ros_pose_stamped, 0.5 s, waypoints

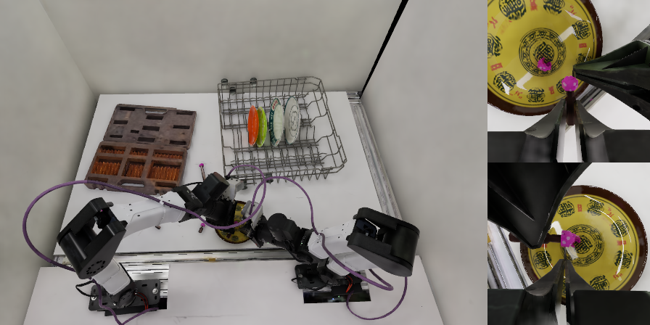R 160 -57 39, 49 76 -43, 84 -54 0, 2. L 159 -18 64, 3 -56 -83, -53 -71 46, 11. Camera -166 -9 984, 52 -7 -85, -10 -99 2
right_pose: {position: {x: 0.1604, y: -0.0568, z: 0.0390}, orientation: {x: -0.742, y: -0.403, z: -0.470, w: 0.257}}
right_gripper: {position: 0.0024}
left_pose: {position: {x: 0.1589, y: -0.0178, z: 0.0637}, orientation: {x: 0.921, y: -0.258, z: 0.096, w: 0.277}}
left_gripper: {position: 0.0111}

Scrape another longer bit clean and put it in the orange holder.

right_pose: {position: {x: 0.1872, y: -0.0661, z: 0.0478}, orientation: {x: -0.755, y: -0.366, z: -0.488, w: 0.240}}
right_gripper: {position: 0.0000}
left_pose: {position: {x: 0.1585, y: -0.0173, z: 0.0629}, orientation: {x: 0.921, y: -0.257, z: 0.093, w: 0.278}}
left_gripper: {position: 0.0000}
